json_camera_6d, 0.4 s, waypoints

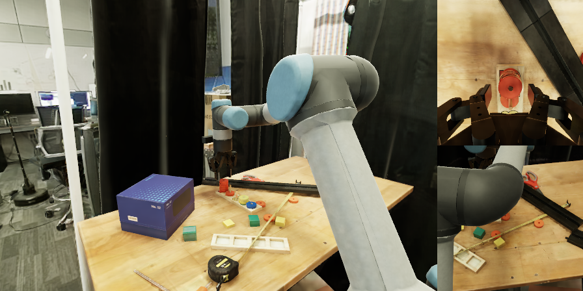R 20 121 974, 3 97 24, 80 -17 58, 51. Camera 444, -3 -97 -25
{"arm": {"position": [0.020, 0.121, 0.974], "rotation": [-0.604, -0.173, 0.778, 0.796, -0.173, 0.580], "gripper": 0.051}}

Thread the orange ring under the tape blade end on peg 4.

{"arm": {"position": [0.165, 0.133, 0.958], "rotation": [-0.737, -0.147, 0.660, 0.675, -0.206, 0.709], "gripper": 0.051}}
